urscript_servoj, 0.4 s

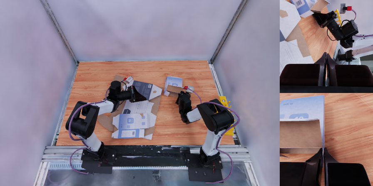R joints 22 109 33 56 27 18, 424 -204 27, 95 -9 -31, -14 -98 -13, 2. L joints -17 95 42 36 51 -47, 323 50 146, 34 -92 -19, -39 -32 86, 0. Camera -146 34 953, 53 5 -85, 6 -100 -2
servoj([0.3905, 1.9107, 0.5789, 0.9846, 0.4638, 0.3071]) # right
rq_move(248) # right
servoj([-0.2987, 1.6637, 0.7264, 0.6303, 0.8945, -0.8195]) # left
rq_move(255) # left

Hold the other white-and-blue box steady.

servoj([0.2929, 1.8129, 0.5299, 0.9849, 0.2802, 0.2289]) # right
rq_move(255) # right
